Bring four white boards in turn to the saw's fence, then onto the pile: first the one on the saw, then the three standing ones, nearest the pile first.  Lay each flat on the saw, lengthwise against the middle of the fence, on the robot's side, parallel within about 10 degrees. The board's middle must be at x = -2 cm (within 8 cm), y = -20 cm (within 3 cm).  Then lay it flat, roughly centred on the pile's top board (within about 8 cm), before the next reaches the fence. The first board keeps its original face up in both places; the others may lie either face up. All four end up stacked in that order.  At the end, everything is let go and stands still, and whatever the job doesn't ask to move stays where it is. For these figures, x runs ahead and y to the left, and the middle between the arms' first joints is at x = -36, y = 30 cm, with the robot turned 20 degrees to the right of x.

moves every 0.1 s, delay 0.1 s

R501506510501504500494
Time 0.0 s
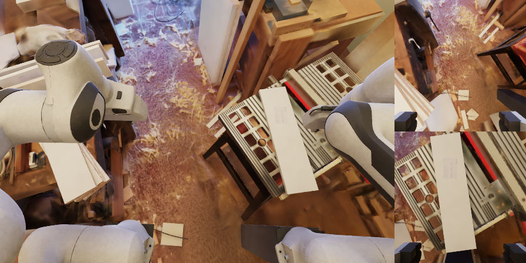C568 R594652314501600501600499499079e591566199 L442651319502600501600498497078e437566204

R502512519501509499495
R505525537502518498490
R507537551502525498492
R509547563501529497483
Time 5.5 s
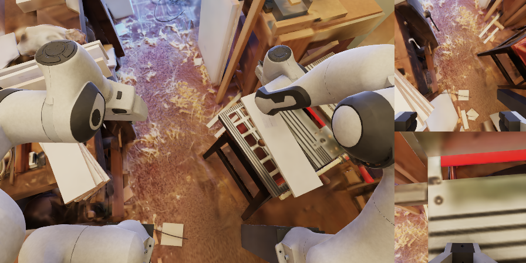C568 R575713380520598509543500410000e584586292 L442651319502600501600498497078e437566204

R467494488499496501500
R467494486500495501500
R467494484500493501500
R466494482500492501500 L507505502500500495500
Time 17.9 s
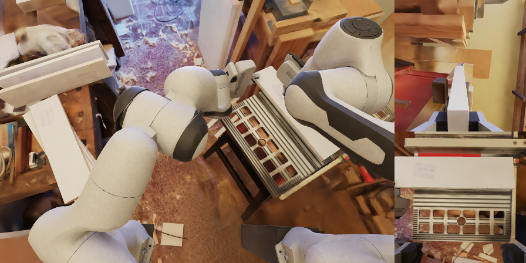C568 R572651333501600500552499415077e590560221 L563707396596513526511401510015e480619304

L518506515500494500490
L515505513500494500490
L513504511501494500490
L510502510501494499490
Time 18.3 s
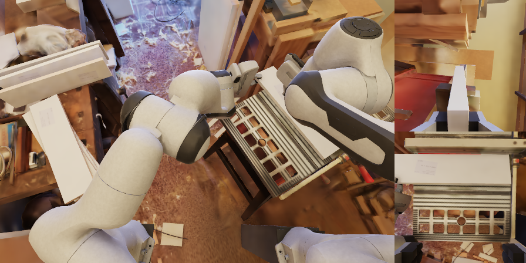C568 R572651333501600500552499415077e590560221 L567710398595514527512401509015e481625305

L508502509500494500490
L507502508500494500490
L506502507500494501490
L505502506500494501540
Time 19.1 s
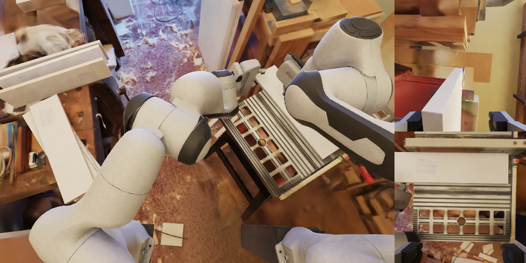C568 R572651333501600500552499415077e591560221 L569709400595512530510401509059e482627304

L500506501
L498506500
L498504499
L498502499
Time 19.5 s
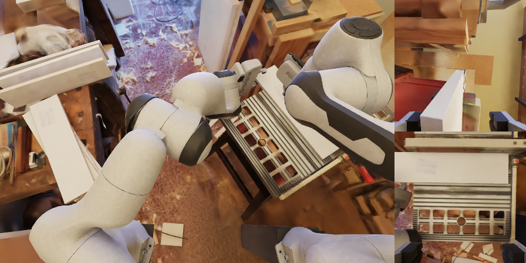C568 R572651333501600500552499415077e591560221 L569710400594514532511401510060e483627304

hold
hold
hold
hold
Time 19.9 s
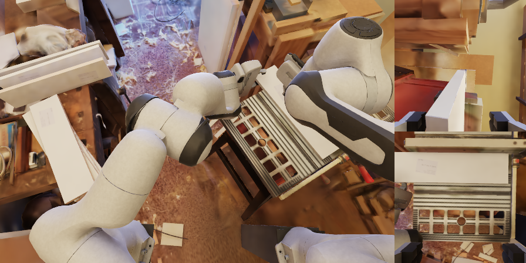C568 R572651333501600500552499415077e591560221 L569711400594514532512401509060e483628304

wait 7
L500498498500502500500
L500497497500504500500
L500496495500505501500
L499496494500507502500
L499496494499507502500
L499497494499506502500
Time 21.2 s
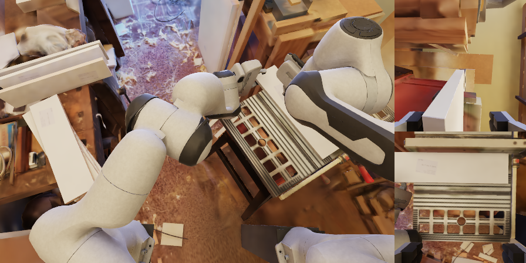C568 R572651333501600500552499415077e591560221 L569710400594513531512401508060e483628304

L498498495498505502500
L498499495498505502500
L498499494498505502460
L499499495498505502460
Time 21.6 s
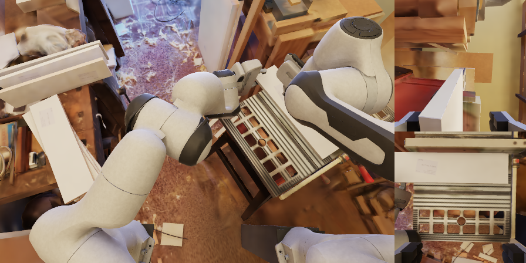C568 R572651333501600500552499415077e591560221 L569710400594514530512401507052e483627304

L499499496498504501460
L500496497499502500477
L500497498499501500484
L500498498500501500485
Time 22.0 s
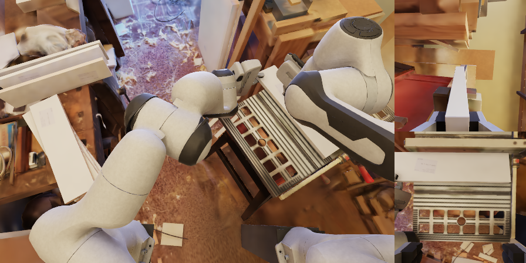C568 R572651333501600500552499415077e591560221 L569710399595515527513401508015e482627304

L501499498500501500485
L498496497
L496492496499500499490
L490484494498501498490
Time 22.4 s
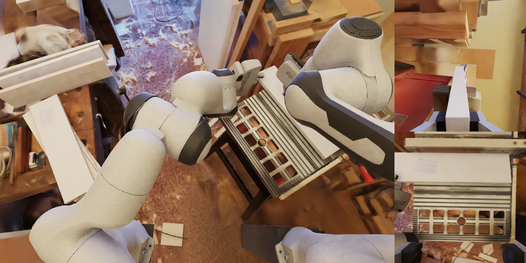C568 R572651333501600500552499415077e591560221 L569710399595515526514401509015e482626304

L485476494497501496490
L479466495498502494490
L475458497498502491490
L475457499498502490490
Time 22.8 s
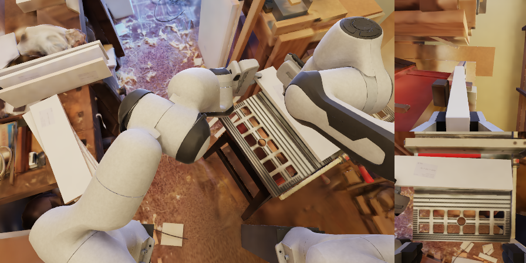C568 R572651333501600500552499415077e591560221 L565706397596515523514401509015e480620304

L478460499499501491490
L486471500498500493490
L495481500498499494490
L501487500498499495490
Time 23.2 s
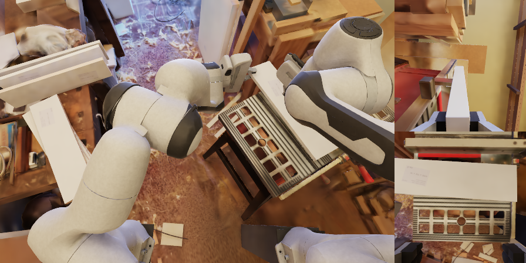C568 R572651333501600500552499415077e591560221 L558698396597511520509401508015e476613304

L503490501499499495490
L504491503499499495490
L504490504499499495490
L503491504499498496490
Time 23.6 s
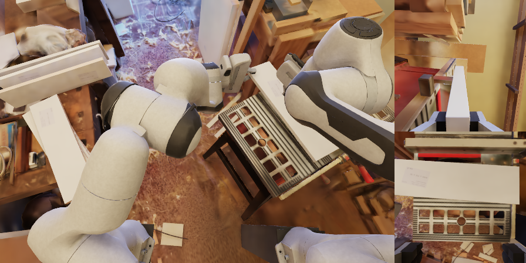C568 R572651333501600500552499415077e591560221 L557697395598510519508401509015e476612304

L502492505499498497490
L502494505499498497490
L501496505499498498490
L501499504
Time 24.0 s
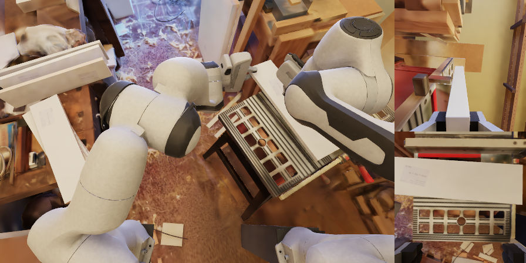C568 R572651333501600500552499415077e591560221 L558695395598508520506401508015e475611304

L501501503
L501501502
L501502502
L501502501
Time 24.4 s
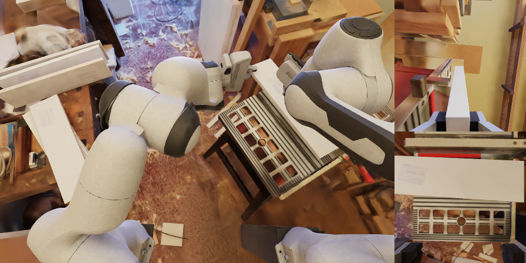C568 R572651333501600500552499415077e591560221 L558695396598507521505401509015e475611304

L501502501
L501502501
L501502501
L501503501
L501503501
L501503501
L495501501500502500490
L489498501500504500490
L478493501500509500490
L468489500500514500490
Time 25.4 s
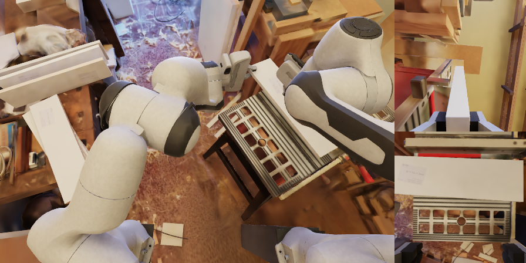C568 R572651333501600500552499415077e591560221 L557695396598507521505401510015e474612304

L455486499500519500490
L446483499500522500490
L440481497500525501490
L437479495500526501490
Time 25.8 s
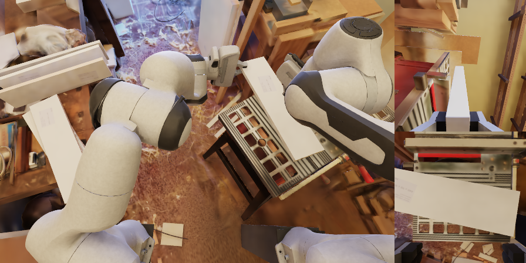C568 R572651333501600500552499415077e591560221 L546691398600505505504400508015e469612307

L437481492499527502490
L437483489499528502490
L438488484499529502490
L438492481500530503490
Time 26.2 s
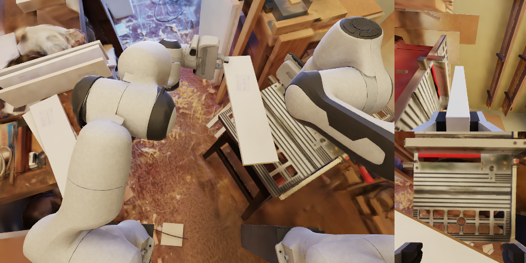C568 R572651333501600500552499415077e591560221 L526683397598504481505400506015e460612310

L438496476500530504490
L438498472500530504490e473523513
L439499468500531505490e474521511
L438499465500531504490
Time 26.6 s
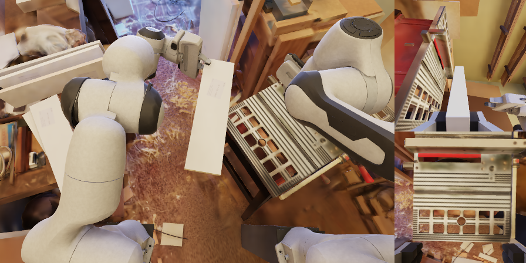C568 R572651333501600500552499415077e591560221 L508680390589506454508400503015e452617313

L438499463501531503490
L438500462501531503490
L439501460501531503490
L440501459501531504490
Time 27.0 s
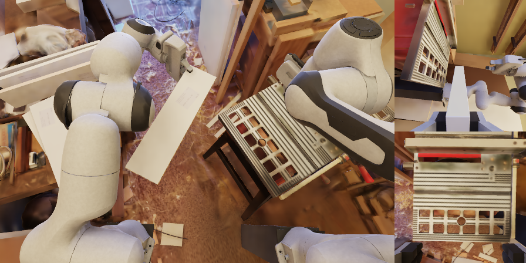C568 R572651333501600500552499415077e591560221 L491679380572508431511401499015e446621315

L442501457501531503490
L444500456501531503490
L446499454501531503490
L449498452500531503490
